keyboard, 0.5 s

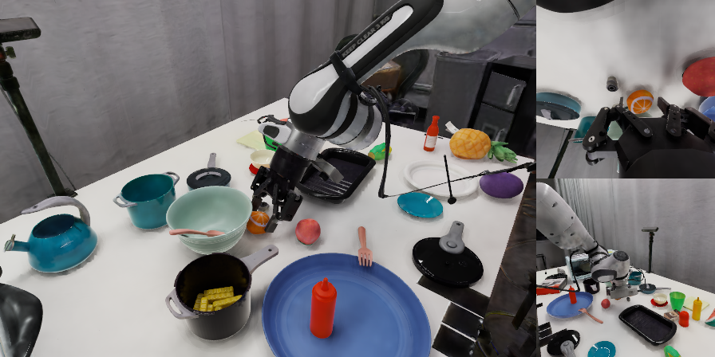R -28 464 563, -46 85 -27, 48 -2 -88, 76. Camera 487, -1 53 84, 100 3 0

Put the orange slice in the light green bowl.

> s1 x68
